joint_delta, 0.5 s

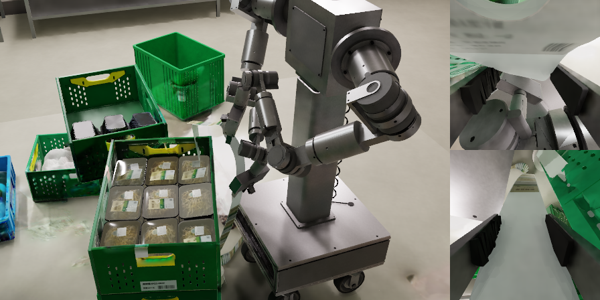R joints 121 -107 -144 -36 -7 94 -44, 223 -118 510, 20 -43 -88, 93 37 3, 47. L joints 43 107 -20 -80 -35 99 -61, 273 -90 829, 8 -30 -95, -60 -78 19, 55. Camera 869 1471 1905, -28 -77 -56, -94 34 0

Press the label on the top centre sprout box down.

R500500500500500500500496 L500500500500500500500479
